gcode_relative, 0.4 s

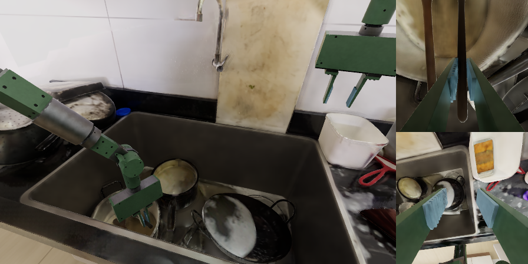R 584 -361 566, 9 -5 -99, -44 -90 0, 46. L 512 178 132, -11 -9 -99, 65 -76 -1, 13. Base. Camera 136 -2 760, 83 0 -56, 0 -100 1

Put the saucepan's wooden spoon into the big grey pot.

T1 G91 G1 X0.0 Y0.0 Z0.0 A0.0 B0.0 C0.0 S43.9
T2 G91 G1 X0.1 Y-0.4 Z0.2 A0.0 B0.0 C0.0 S25.6
